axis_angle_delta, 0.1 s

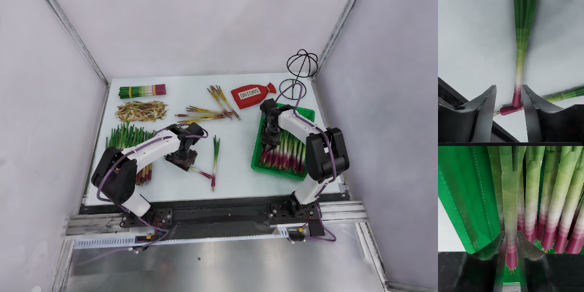R 276 -216 55, 12 -4 -99, -31 -95 0, 13. L 199 134 66, 7 16 -98, 88 -48 -2, 34. Camera -169 13 963, 45 -1 -89, -5 -100 -1

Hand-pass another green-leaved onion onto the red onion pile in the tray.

right position: 0.0 0.0 0.0; gripper: 1.9
left position: 0.6 -0.2 -0.3; rotation: -0.57 -0.10 -0.81 0.8; gripper: 3.4
